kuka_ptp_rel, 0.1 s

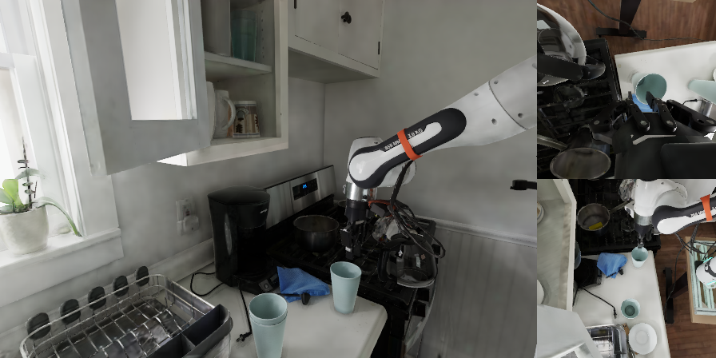R joints 1 -14 -11 -138 5 124 -12, 450 -54 164, 0 12 -99, -1 99 12, 37. Camera 86 616 566, 72 -65 -22, -67 -74 -2

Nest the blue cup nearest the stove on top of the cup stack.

PTP_REL {A1 -0.03, A2 0.33, A3 0.00, A4 -0.07, A5 0.45, A6 0.26, A7 -0.15}
GRIP(36.8)
